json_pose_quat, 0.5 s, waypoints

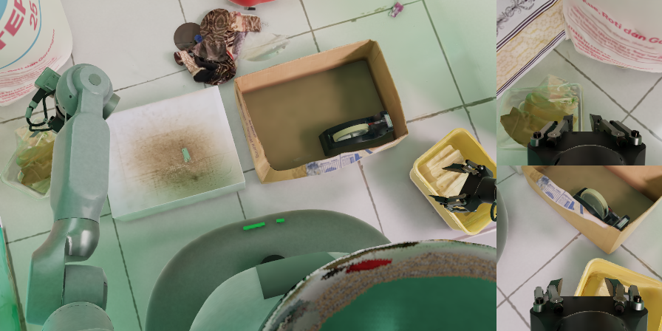R 227 -381 155, 31 34 -89, 79 -61 5, 64. L 508 426 107, 13 47 -87, 79 -58 -19, 25. Camera 116 50 1262, 19 -3 -98, -16 -99 0
{"right": {"position": [0.227, -0.381, 0.155], "rotation": [0.083, -0.869, -0.434, -0.222], "gripper": 0.064}, "left": {"position": [0.508, 0.426, 0.107], "rotation": [0.188, -0.873, -0.419, -0.165], "gripper": 0.025}}

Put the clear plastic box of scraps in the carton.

{"right": {"position": [0.142, -0.431, 0.148], "rotation": [0.031, -0.932, -0.255, -0.256], "gripper": 0.065}, "left": {"gripper": 0.024}}
